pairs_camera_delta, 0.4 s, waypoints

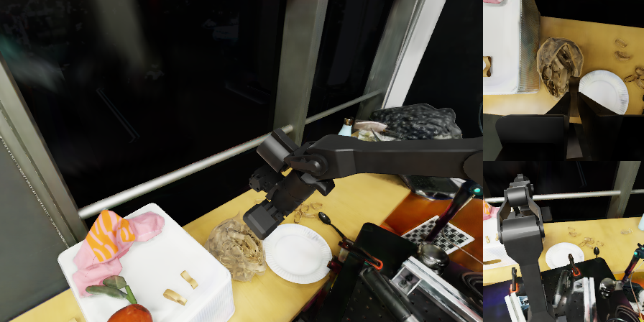R 65 134 573, -31 58 75, 69 -41 60, 6. Camera 698, 3 -83 -56

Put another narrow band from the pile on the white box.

position x=-103 y=+44 z=-38 rotation rx=-1.1 ry=-7.3 rz=-5.9 grip=-6
